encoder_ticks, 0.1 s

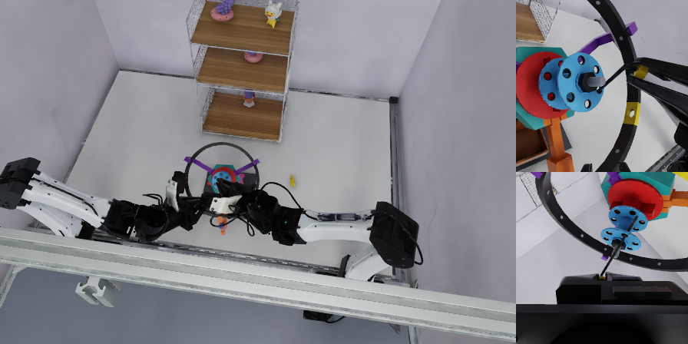R joints 79 77 44 23 28 -51, 155 -4 259, 62 77 -17, -53 24 -81, 8. L joints -92 73 39 12 -46 -50, 114 36 218, 70 -66 -26, -48 -71 52, 14. Camera -390 -180 1202, 53 7 -84, 15 -99 1
2951,2923,2549,2305,2362,1467,8,1004,2882,2496,2183,1526,1474,14

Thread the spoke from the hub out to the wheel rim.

2941,2929,2532,2327,2356,1465,0,1004,2882,2496,2183,1526,1474,15
